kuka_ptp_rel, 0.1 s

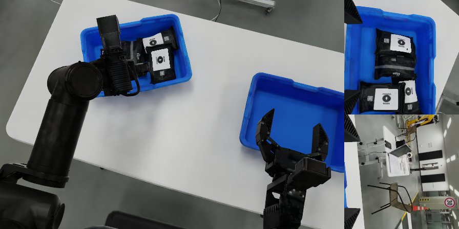R joints 24 -5 6 -111 -9 -1 -8, 452 -213 282, 98 -3 -18, -4 -99 -9, 103. L joints -18 4 0 -86 58 60 59, 504 233 143, 38 18 -91, 44 -90 0, 103. Camera 152 -1 1013, 29 8 -95, 25 -97 0

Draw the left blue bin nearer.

L: PTP_REL {A1 0.05, A2 -0.03, A3 -0.01, A4 -0.04, A5 0.05, A6 -0.01, A7 0.03}
